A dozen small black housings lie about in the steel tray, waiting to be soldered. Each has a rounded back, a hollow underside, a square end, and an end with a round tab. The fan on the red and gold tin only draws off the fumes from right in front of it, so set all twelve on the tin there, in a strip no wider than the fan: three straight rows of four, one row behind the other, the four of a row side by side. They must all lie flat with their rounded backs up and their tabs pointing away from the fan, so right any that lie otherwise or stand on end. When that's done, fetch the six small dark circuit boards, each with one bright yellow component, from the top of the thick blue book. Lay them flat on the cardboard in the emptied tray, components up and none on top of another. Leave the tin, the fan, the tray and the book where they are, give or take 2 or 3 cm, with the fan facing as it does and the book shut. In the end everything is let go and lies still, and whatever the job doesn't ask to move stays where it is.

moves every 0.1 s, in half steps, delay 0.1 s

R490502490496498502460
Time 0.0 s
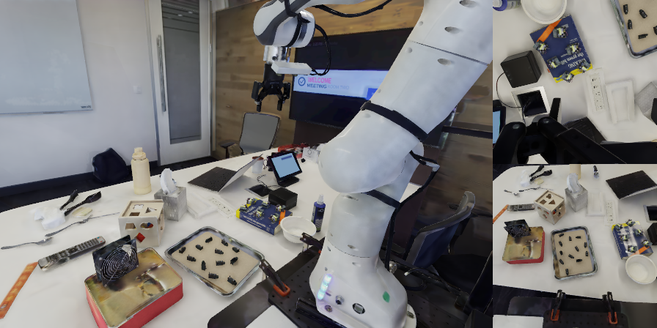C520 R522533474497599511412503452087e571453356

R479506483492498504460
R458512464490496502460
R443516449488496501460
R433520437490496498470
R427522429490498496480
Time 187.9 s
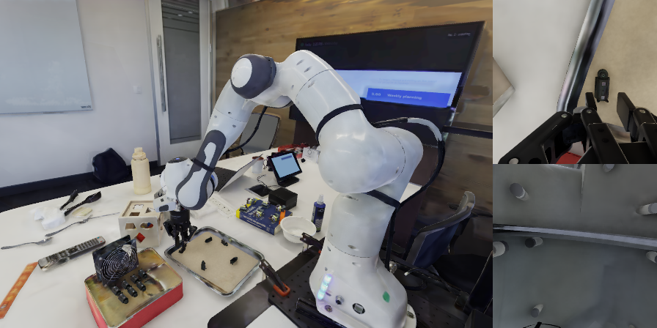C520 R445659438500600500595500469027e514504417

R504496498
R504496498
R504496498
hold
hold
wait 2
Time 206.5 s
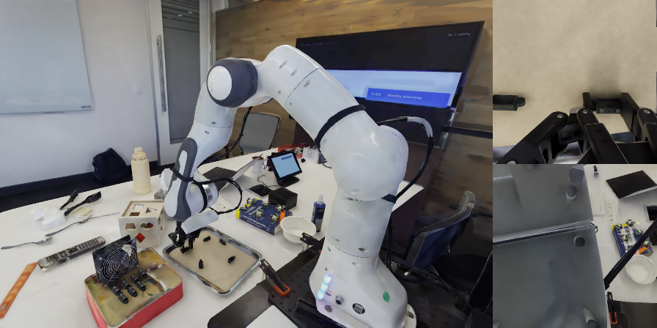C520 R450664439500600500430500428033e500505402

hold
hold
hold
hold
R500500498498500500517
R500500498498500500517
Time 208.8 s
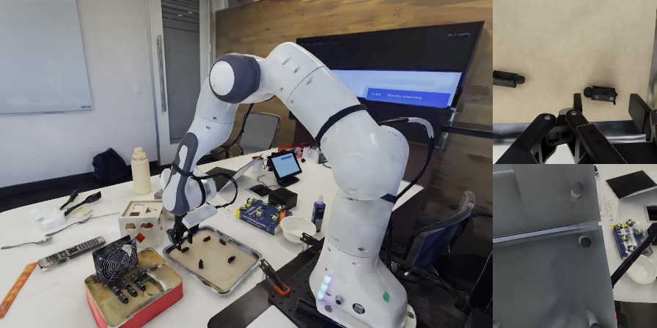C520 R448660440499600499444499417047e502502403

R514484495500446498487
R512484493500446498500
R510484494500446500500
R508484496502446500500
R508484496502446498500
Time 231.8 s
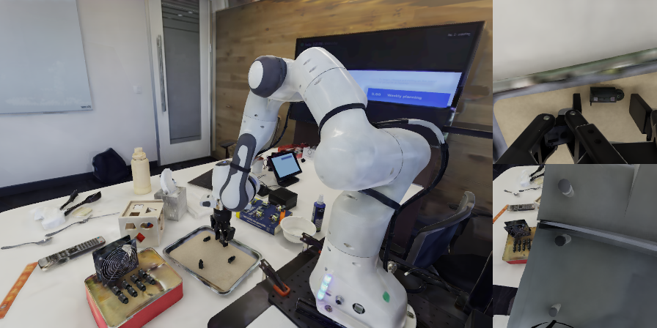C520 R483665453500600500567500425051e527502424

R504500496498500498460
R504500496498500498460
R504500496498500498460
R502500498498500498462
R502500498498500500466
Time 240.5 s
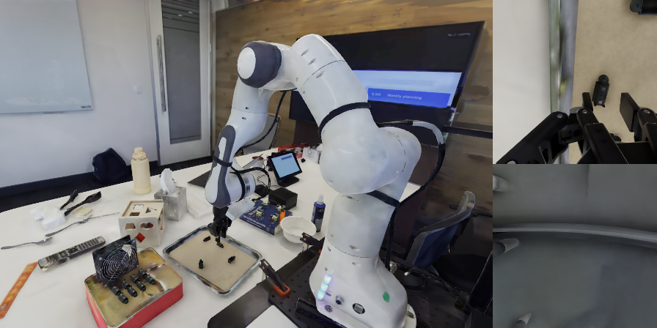C520 R482658450499600499439499421033e518494414

R498502498500526498500
R498502498500514498500
R498502498500510498500
R498502498500508498500
R498502498500506498500
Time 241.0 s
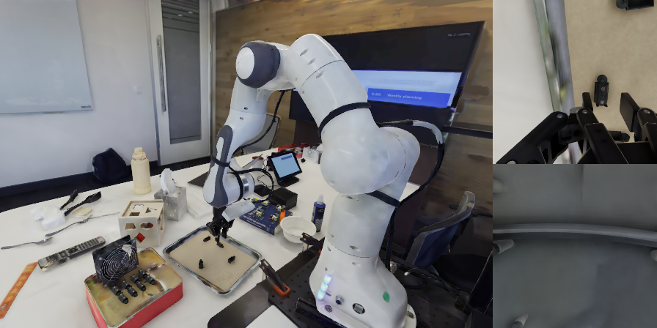C520 R483658450500600499432499427033e517494413

R496502498
hold
hold
hold
hold
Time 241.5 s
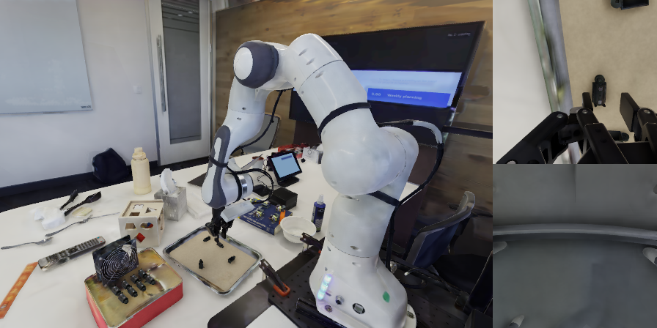C520 R482658450500600500430500428033e516494412

hold
hold
hold
hold
R496512504
R494520506500498500500
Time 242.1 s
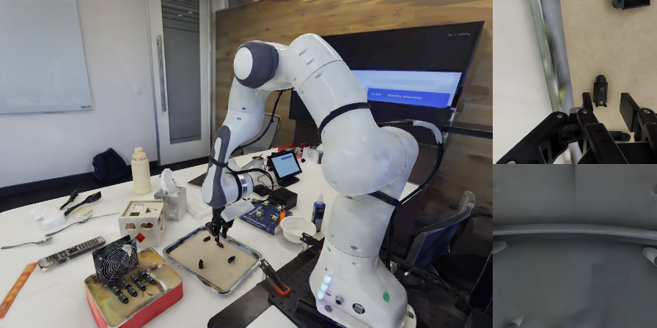C520 R482658450500600499430500428033e516495412

R494522508
R496530506
R498532504
R498530504
R498528504
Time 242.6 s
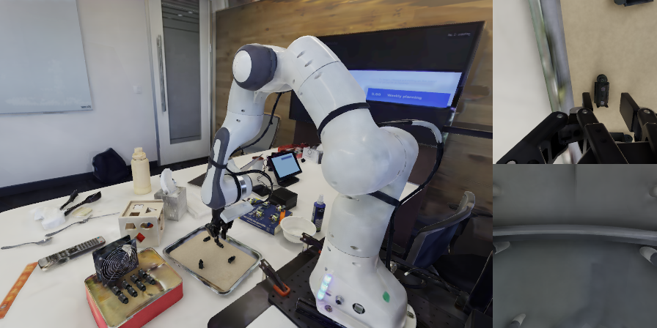C520 R482660450501600499430500428033e515496413

R496524504
R498522504
R498522502
R500520502
R500520502
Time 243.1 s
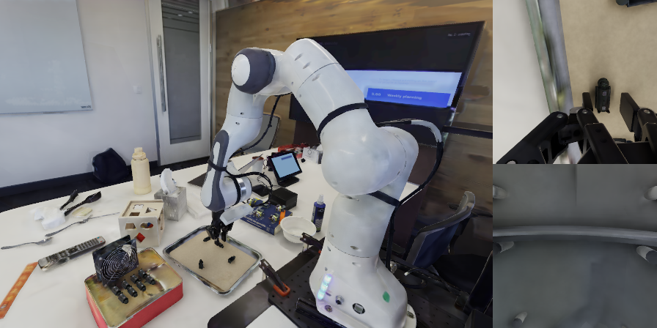C520 R482662450501600498430500428033e515498414

R500518502
R498518504
R498516504
R496514506
R496514506
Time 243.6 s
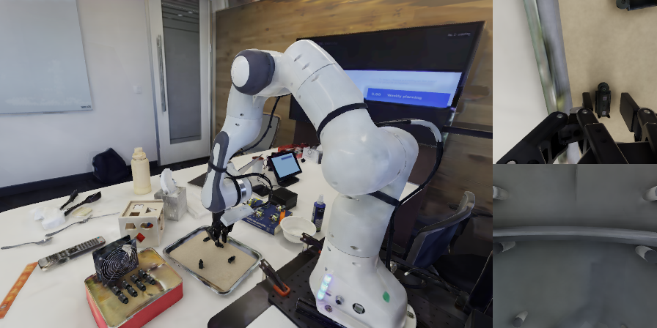C520 R483663449502600498430500428033e515499414

R496514506
R498512504
R498510502
R500504502
R498500502
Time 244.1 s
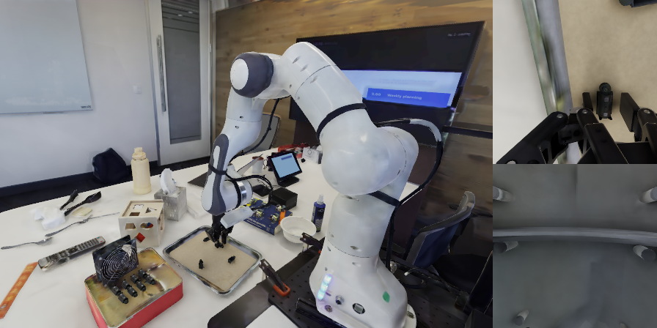C520 R482665450500600499430500428033e514500414

hold
hold
hold
hold
hold
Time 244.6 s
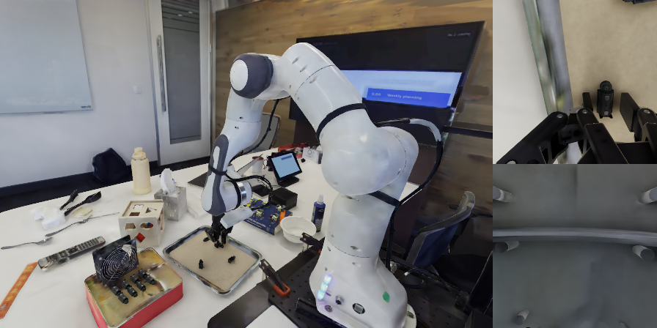C520 R482665450500600500431500428033e514501415

hold
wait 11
R502498498500500500466
R502498498500500500466
R502498498500500500470
R502498498500500500480
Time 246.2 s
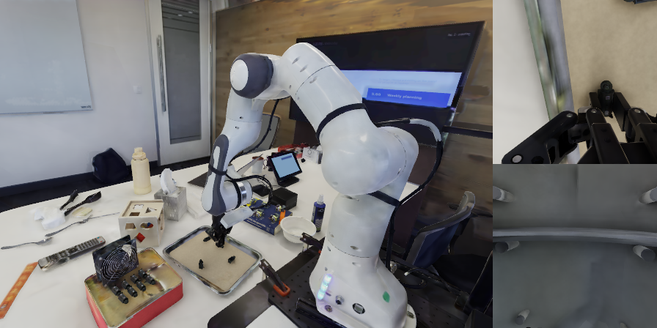C520 R482665451500600500431500428014e514500415

R502498498498500500486
R502498498498500500486
R502500498500500500486
hold
R498500496
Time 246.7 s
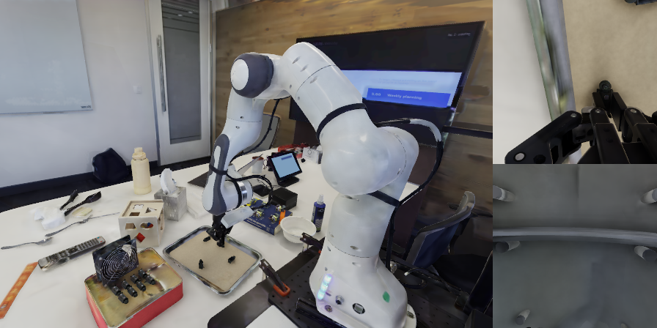C520 R482665451500600500431500428014e514500415

hold
R496500498
R498490498
R498480498
R494458490500498500490
R487440479
R476434457498496500490
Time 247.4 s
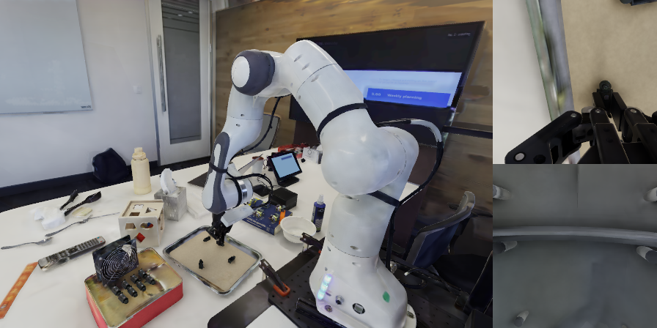C520 R481661450500600500431500427014e515497413

R467434437
R465442430500498498490
R460452422
R458460418500502498490
R458466418
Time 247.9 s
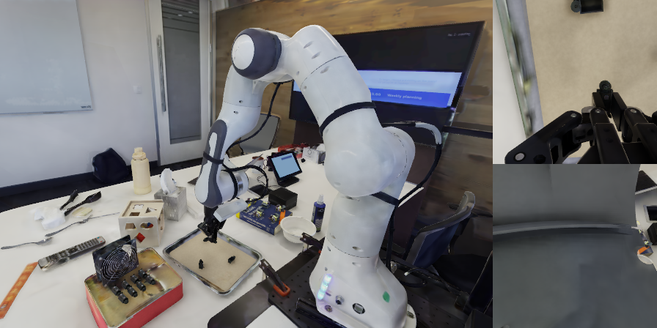C520 R473651438499600499435499424014e514488405

R473476443
R471478443500504498490
R469480441
R461480432
R469484447500506498490
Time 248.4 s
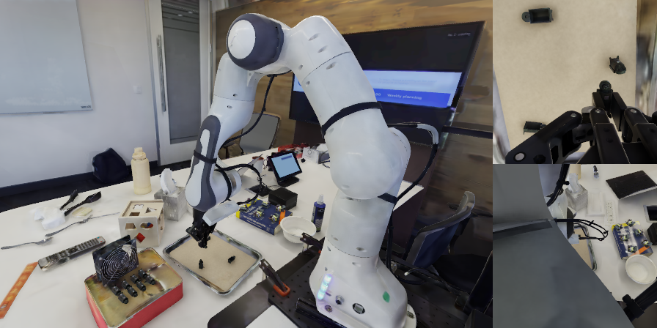C520 R467647425499600499437499422014e511484397

R465484442502506498490
R463484440502506498490
R459484432502506498490
R468486449502506498490
R467488447502506498490
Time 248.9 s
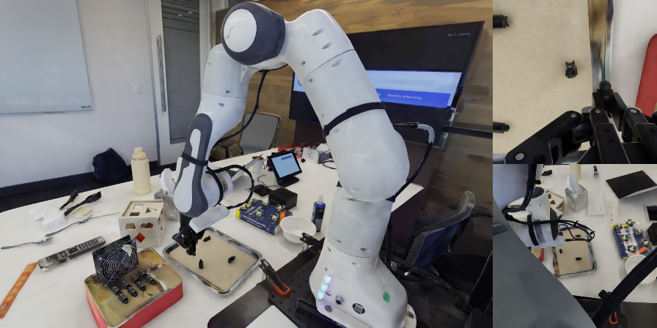C520 R459645412499600499438499421014e507482388

R465488446502506498490
R459488438502506498490
R468490451502506498490
R461492448502506498490
R457492446502506498490
